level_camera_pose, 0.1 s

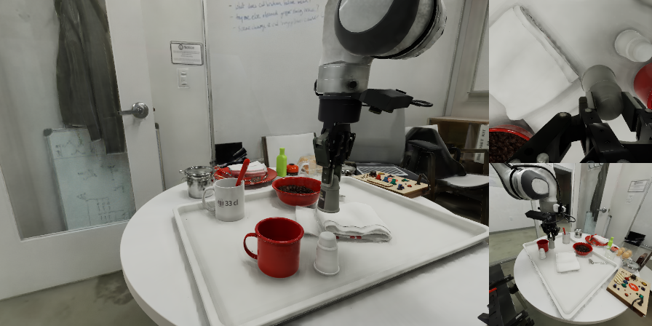R 173 163 487, -3 100 1, -71 -2 -70, 28. Camera 327, -1 26 97, 100 2 0
R543541372497600501429498430028

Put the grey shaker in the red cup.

R537538367500600500428500430000
